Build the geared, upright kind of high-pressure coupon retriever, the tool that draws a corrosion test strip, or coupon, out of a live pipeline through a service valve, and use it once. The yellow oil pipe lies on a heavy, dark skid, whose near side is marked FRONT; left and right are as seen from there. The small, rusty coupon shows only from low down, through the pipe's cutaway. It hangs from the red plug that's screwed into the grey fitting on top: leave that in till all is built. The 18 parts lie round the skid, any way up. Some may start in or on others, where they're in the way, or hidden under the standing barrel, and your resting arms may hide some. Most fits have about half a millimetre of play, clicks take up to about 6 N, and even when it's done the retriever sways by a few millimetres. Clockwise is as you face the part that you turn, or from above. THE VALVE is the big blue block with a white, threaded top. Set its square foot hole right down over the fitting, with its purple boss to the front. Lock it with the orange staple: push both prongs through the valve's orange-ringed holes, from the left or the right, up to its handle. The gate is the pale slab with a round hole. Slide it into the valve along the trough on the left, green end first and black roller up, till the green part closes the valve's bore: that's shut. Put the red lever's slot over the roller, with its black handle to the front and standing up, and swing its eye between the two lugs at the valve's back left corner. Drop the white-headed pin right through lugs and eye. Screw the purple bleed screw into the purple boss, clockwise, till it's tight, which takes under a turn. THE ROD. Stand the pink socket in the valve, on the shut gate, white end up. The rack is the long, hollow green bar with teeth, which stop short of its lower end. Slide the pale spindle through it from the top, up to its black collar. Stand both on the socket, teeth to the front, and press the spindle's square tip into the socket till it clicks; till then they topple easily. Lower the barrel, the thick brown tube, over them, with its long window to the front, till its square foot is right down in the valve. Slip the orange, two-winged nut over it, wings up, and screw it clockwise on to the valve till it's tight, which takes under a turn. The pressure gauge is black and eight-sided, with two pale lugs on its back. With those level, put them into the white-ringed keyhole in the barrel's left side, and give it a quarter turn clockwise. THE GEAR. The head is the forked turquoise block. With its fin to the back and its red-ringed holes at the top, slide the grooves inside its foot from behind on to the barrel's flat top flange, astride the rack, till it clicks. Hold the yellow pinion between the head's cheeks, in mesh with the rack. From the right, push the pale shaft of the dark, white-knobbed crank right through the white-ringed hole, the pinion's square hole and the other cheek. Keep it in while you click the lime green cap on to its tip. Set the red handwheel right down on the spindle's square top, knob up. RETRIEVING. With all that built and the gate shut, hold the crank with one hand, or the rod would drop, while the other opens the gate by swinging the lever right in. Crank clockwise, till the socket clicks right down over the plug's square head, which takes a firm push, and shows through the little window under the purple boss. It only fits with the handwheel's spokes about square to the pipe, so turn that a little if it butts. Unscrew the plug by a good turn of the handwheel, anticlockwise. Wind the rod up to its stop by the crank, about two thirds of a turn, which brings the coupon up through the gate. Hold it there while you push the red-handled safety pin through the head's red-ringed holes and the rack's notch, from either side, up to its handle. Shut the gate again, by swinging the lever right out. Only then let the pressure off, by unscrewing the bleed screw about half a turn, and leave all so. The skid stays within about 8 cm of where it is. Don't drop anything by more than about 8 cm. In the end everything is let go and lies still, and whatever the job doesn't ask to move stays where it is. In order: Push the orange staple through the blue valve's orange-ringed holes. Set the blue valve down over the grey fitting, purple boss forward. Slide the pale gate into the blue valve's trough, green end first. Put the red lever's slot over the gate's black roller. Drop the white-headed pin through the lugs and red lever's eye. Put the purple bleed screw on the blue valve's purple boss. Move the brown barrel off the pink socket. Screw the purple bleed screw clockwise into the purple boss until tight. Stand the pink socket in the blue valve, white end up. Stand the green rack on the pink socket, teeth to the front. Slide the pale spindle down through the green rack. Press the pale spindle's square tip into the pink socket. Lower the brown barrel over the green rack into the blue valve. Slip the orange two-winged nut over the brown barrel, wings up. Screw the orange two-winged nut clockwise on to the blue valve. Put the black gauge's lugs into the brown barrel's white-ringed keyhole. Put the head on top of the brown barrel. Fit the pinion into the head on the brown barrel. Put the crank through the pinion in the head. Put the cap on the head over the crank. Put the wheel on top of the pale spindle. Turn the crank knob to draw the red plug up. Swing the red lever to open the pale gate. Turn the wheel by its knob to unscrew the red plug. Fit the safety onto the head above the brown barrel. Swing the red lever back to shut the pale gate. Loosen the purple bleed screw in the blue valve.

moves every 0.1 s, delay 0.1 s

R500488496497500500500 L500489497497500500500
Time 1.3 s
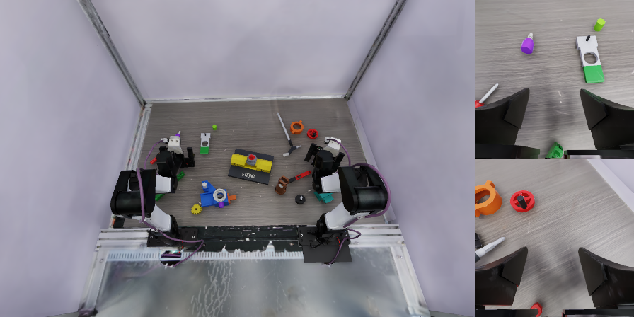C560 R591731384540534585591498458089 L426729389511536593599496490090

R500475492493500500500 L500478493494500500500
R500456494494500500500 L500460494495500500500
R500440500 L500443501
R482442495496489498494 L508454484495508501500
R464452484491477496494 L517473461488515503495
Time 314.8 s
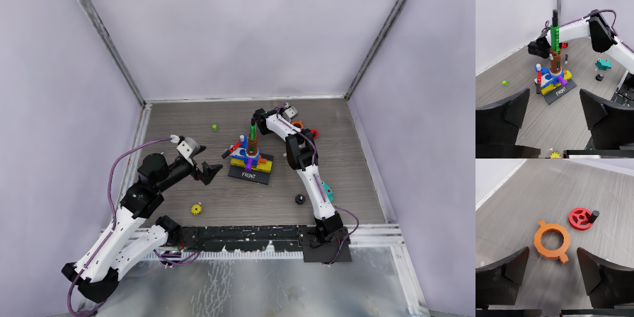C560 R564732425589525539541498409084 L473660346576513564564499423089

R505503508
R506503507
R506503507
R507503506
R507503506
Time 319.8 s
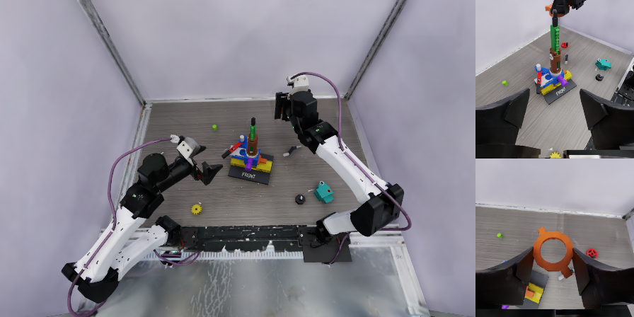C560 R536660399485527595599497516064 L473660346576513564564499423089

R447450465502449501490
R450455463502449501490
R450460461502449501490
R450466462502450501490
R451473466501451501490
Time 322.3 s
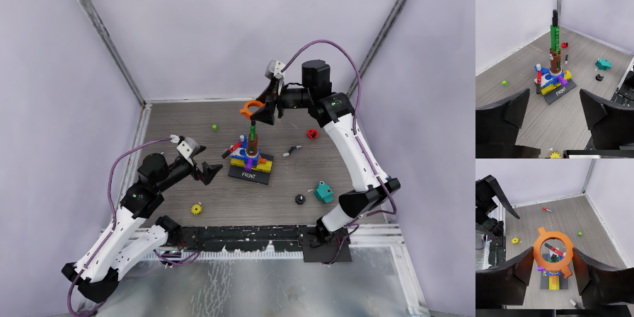C560 R504638373405522524524497597064 L473660346576513564564499423089

R500506501
R499512503501501500490
R499519503
R500527502
R502530500
R502530498
R502534498503501501490
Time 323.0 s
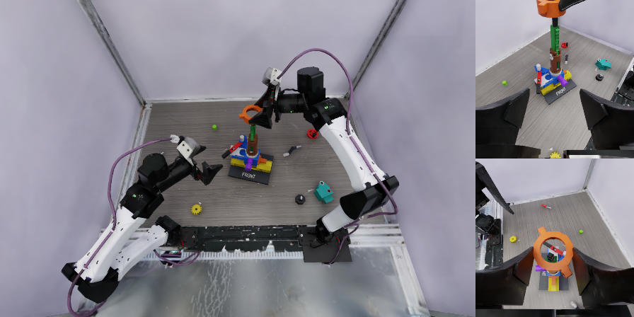C560 R503647375406523523524499597064 L473660346576513564564499423089

R502538498504501501490
R502533500504501502490
R502529499503501501490
R502522499503501501490
R502519497503501501490
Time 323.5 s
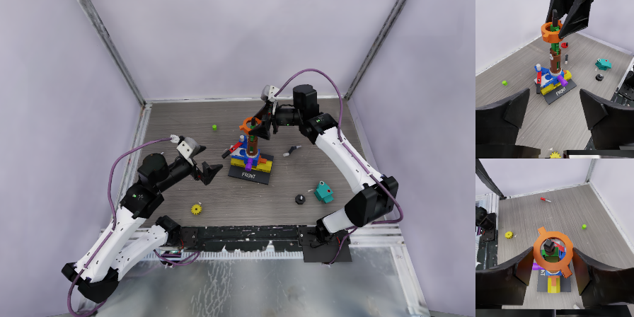C560 R503661375406523523524499597064 L473660346576513564564499423089

R502518496
R503516496
R503513496501501500490
R504512496
R503511495
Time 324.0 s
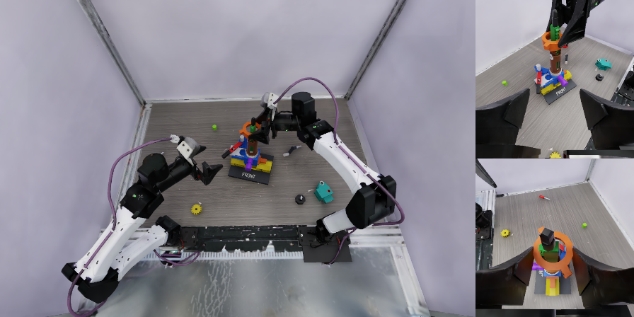C560 R503667375405523524524497597064 L473660346576513564564499423089

R503513494499501499490
R503514494
R504512494
R504510495
R504507495
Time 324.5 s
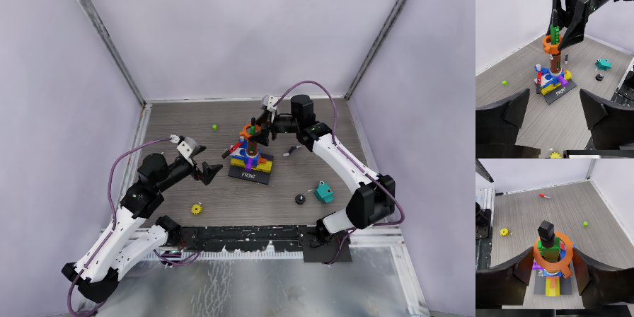C560 R503670375405523524524498597064 L473660346576513564564499423089

R504505495
R504505495
R504506495
R504505495
R503503498
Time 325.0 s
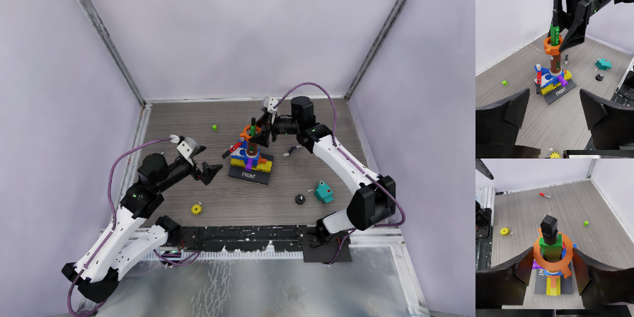C560 R503671374406523523524498597064 L473660346576513564564499423089

R501502500
R500502501
R500502501
R500502501
hold
